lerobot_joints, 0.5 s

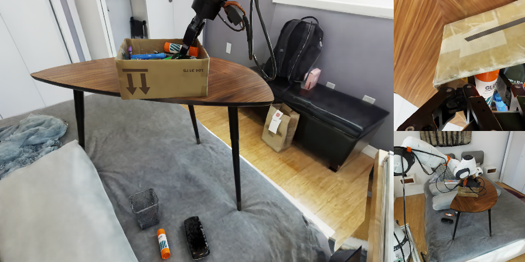R joints 1 15 -1 -108 18 147 -36, 720 26 85, 41 16 -90, -41 91 -2, 27. Camera 296 548 275, 46 -65 -60, -80 -60 2
{"j1.pos": 1.0, "j2.pos": 14.9, "j3.pos": -0.7, "j4.pos": -107.7, "j5.pos": 18.5, "j6.pos": 146.6, "j7.pos": -36.1, "grip.pos": 33}

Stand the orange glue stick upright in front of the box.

{"j1.pos": 1.6, "j2.pos": 13.8, "j3.pos": -1.2, "j4.pos": -104.4, "j5.pos": 16.5, "j6.pos": 141.8, "j7.pos": -33.6, "grip.pos": 0}
